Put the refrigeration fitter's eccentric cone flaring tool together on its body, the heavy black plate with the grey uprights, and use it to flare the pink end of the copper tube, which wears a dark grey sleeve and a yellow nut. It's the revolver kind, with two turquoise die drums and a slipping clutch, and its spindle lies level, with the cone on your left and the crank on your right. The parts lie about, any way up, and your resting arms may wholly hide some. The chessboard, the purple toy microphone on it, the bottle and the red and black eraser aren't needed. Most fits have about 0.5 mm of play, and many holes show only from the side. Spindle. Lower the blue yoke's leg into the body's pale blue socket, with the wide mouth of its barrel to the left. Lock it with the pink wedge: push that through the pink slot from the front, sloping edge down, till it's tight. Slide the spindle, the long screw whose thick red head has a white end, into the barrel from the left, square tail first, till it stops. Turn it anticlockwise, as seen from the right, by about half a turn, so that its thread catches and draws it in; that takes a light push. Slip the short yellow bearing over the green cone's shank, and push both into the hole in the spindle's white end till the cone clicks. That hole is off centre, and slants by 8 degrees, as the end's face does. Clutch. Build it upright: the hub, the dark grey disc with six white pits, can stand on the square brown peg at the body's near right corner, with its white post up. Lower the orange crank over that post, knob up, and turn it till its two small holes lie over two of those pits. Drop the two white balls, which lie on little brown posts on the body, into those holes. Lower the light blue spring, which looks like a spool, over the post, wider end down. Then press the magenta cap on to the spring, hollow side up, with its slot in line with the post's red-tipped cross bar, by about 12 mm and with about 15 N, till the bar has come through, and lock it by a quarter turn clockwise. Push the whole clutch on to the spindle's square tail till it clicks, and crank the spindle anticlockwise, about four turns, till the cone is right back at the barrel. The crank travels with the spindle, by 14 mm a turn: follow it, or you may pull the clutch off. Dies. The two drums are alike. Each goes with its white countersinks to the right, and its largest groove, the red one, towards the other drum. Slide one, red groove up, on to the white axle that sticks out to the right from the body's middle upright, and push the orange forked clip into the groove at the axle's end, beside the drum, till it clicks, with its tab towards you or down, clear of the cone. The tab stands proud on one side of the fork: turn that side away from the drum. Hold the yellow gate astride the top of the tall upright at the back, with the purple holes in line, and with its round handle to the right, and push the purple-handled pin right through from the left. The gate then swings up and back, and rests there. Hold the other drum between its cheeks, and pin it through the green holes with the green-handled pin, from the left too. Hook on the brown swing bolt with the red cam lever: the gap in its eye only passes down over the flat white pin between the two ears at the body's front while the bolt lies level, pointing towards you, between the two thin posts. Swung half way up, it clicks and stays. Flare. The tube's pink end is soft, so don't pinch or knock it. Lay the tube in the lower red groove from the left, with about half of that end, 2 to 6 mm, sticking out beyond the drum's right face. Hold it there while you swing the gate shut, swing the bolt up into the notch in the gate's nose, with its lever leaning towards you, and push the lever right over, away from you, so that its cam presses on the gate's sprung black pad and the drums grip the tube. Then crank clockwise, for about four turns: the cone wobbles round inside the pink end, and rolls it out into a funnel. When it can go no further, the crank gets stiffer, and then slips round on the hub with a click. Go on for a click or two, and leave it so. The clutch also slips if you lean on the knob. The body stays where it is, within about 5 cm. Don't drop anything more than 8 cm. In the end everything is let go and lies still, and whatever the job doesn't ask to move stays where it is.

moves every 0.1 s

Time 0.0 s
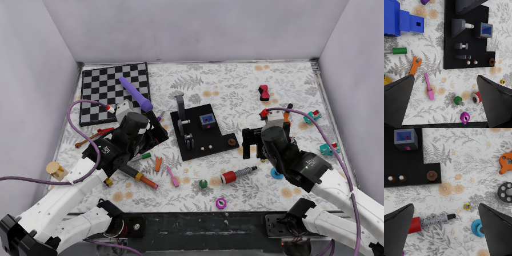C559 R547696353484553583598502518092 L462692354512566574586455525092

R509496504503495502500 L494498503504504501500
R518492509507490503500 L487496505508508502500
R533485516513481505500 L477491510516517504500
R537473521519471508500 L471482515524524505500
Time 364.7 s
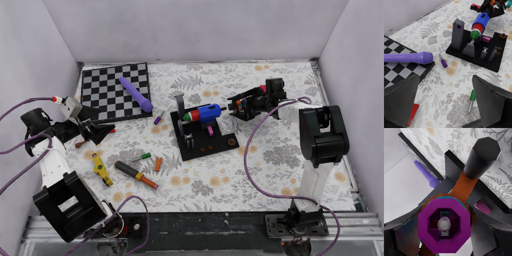C559 R532720404436559549518574435057 L425682368575509565566499425079

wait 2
R498500500499500500490
R496501499
R494501498
R493500498
R495500499
hold
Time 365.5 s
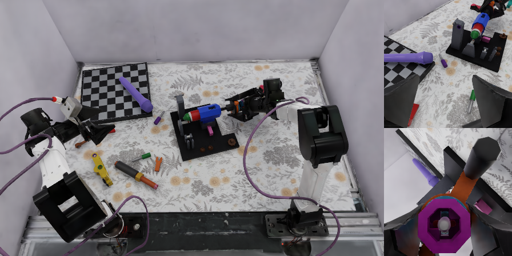C559 R530720403435559548518573434057 L425682368575509565566499425079

hold
R501500501
hold
hold
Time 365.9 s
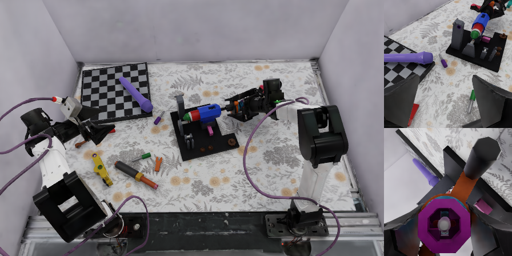C559 R530720403435559547518573434057 L425682368575509565566499425079

R501500502
R501499502
hold
hold
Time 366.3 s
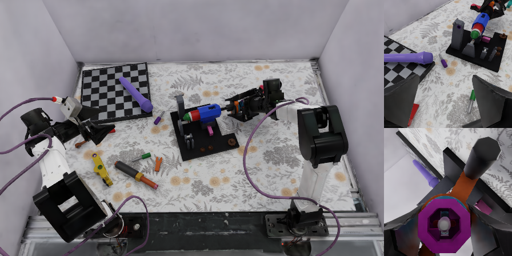C559 R530720403435559548518573434057 L425682368575509565566499425079

hold
hold
R499498500
R497498500500500499490
R495498499
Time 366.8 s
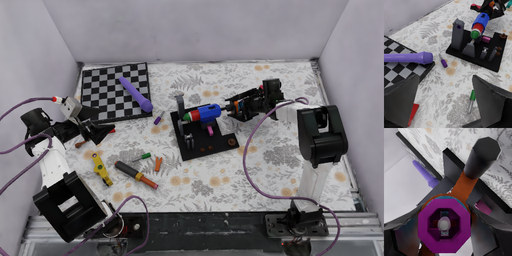C559 R529720403436560548518573434057 L425682368575509565566499425079

R494498499
R492498498
R489497497
R487497497
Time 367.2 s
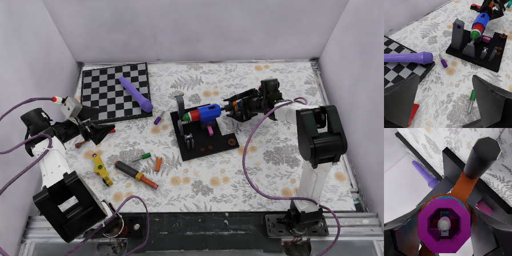C559 R528720403436560548518572433057 L425682368575509565566499425079

R485497496
R483497495
R481497493501498501490
R478496492501497501490
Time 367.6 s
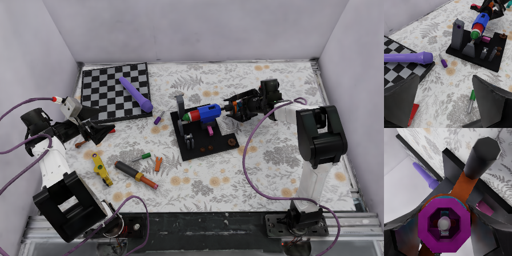C559 R529721403437561549517572432057 L425682368575509565566499425079

R476495491501496501490
R476495491501495501490
R476495491501495501490
R477495490501495502490
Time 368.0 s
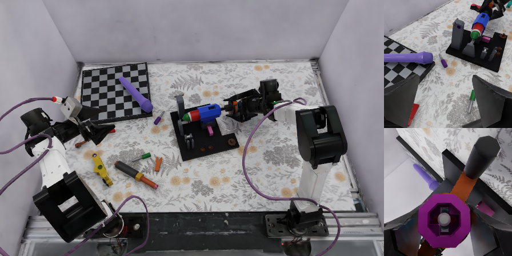C559 R528721404438561549516571432057 L425682368575509565566499425079

R477495490502495502490
R477494490502494502490
R477494490502494502490
R477494490501494502490
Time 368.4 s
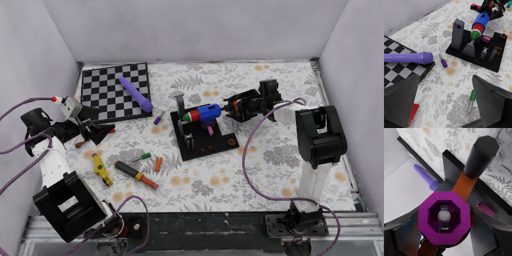C559 R528721404438561550516572432057 L425682368575509565566499425079

R477494490501494502490
R477494490501494502490
R477494490501493502490
R477494489501493502490
R477494489501493502490
R477494489501493502490
R500500500500500500490
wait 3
R503499500
R506499501
R509499502499499499490
R509499502
R508497500498498498490
R507496499498497497490
R503495498498496497490
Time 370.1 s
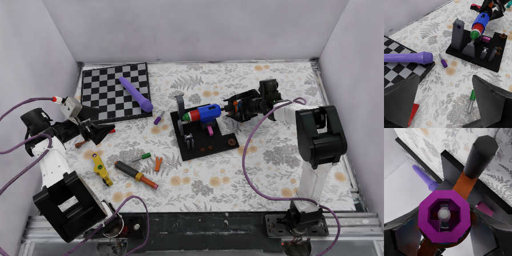C559 R528721403439563549517570431057 L425682368575509565566499425079

R500496498499497498490
R499496498499497499490
R500496499
R502496500
R502496500
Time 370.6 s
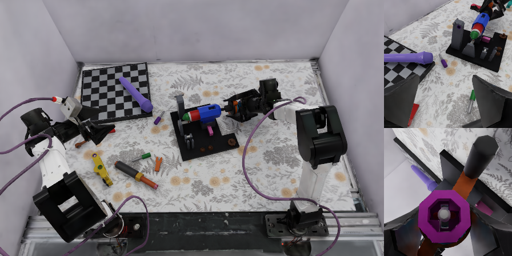C559 R528721403439563548518570431057 L425682368575509565566499425079

R502496500
R502496500
R502496500
R501497500
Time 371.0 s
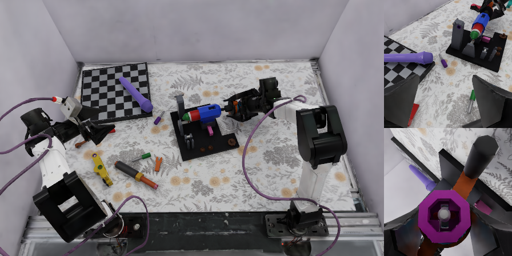C559 R529721403439565546520569430057 L425682368575509565566499425079

R499497499
R499497499
R499497500
R499498500
R499498500
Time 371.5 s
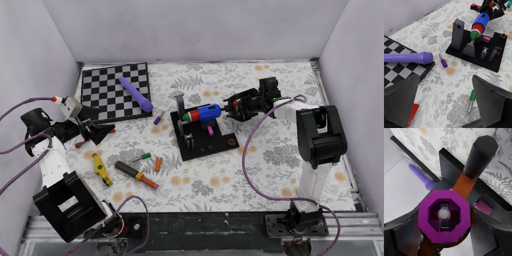C559 R528720403439564546520569430057 L425682368575509565566499425079

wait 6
R500498500502501500490
R501498501503502500490
R501498501504502500490
R502498501505503499490
R502499500504503499490
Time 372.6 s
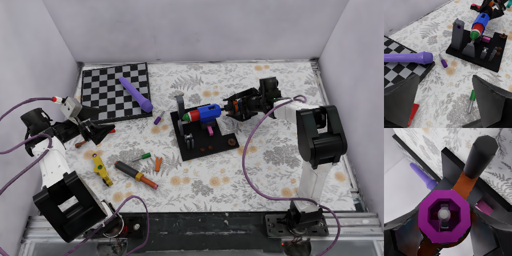C559 R528720403438563547520570432057 L425682368575509565566499425079

R502499500503503499490
R503499500502503499490
R503499500502503499490
R503500500501503498490
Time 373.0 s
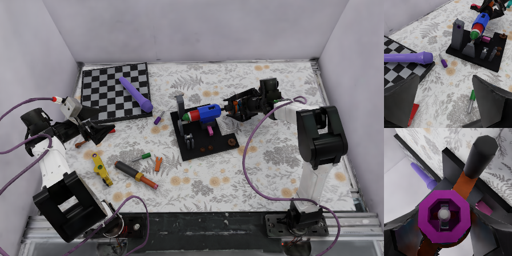C559 R528720403439562549520572433057 L425682368575509565566499425079

R503500501501503499490
R502499501
R502500501
hold
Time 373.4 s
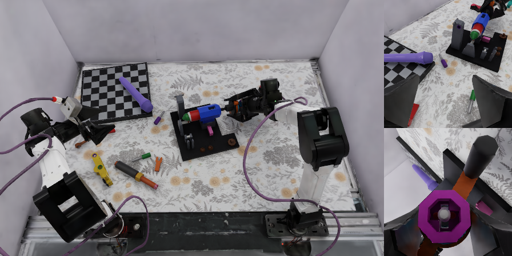C559 R529720403440562550519572433057 L425682368575509565566499425079

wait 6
R500503500499500499490
R499504500
R499504500
R500504500
R500504500
R500503500
R500503500
R500503500
R500503500
R500503500
R499503500
R499503500
R500503500
R499503500
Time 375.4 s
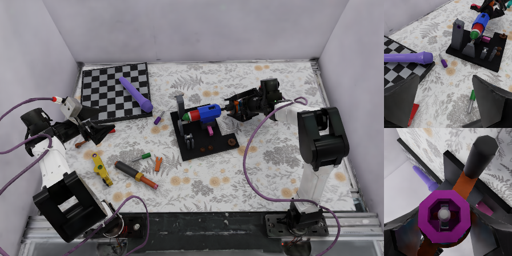C559 R529720403441562551518572433057 L425682368575509565566499425079

R499502500
R499502500
hold
hold
hold
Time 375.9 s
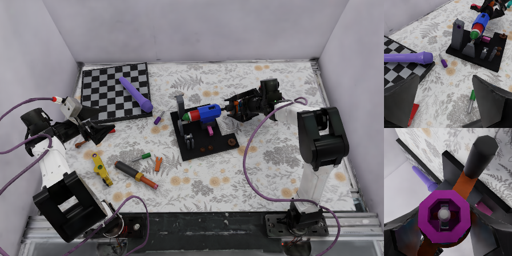C559 R529720403441563551518572433057 L425682368575509565566499425079

hold
hold
R499498501
R499498501
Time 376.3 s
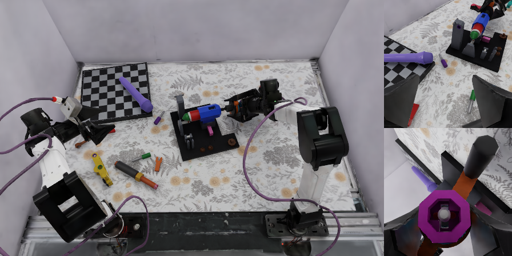C559 R529720403441563550519571433057 L425682368575509565566499425079

R498499501499501499490
R498501500
R497501499497501499490
R497502498497500499490
